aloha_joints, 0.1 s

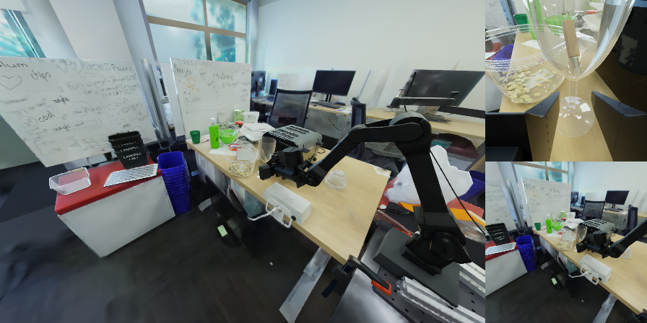R joints 13 126 57 47 23 10, 531 56 85, 92 -19 -34, -20 -98 -1, 33. Camera 140 520 476, 67 -52 -53, -60 -80 2
[0.232, 2.205, 0.994, 0.825, 0.405, 0.169, 0.39]

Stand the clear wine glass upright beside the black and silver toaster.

[0.214, 2.277, 1.094, 0.801, 0.390, 0.160, 0.39]
